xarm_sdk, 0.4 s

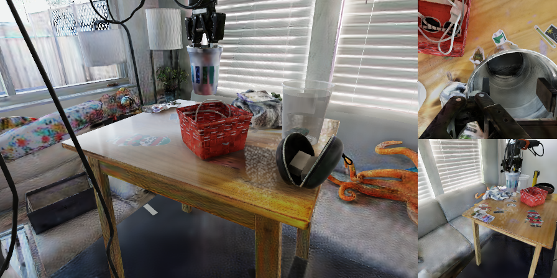R 560 77 197, -1 -1 -100, 9 100 -1, 59. Camera 106 -439 248, 61 69 -39, 74 -67 -2
arm.set_servo_cartesian([560.1, 76.8, 197.1, -179.4, -0.4, 174.8])
arm.set_gripper_position(568)

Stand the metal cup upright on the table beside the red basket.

arm.set_servo_cartesian([543.4, 100.9, 142.2, -179.9, 0.2, 174.1])
arm.set_gripper_position(572)
